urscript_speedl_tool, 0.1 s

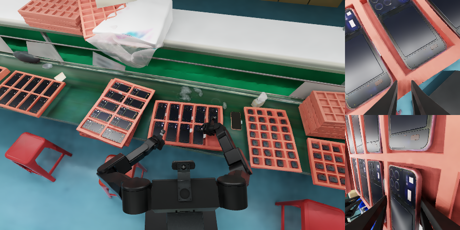R 199 1271 684, -67 69 29, 69 71 -9, 46. L -97 1271 592, 36 81 47, 79 1 -62, 19. Camera 1312, -1 84 54, 100 2 0

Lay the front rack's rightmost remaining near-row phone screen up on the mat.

speedl(in_tool([0.011, -0.031, -0.023, -0.02, -0.04, 0.02]), a=5) # right
rq_move(155) # right
speedl(in_tool([0.000, 0.000, 0.000, 0.00, 0.00, 0.00]), a=5) # left
rq_move(205) # left
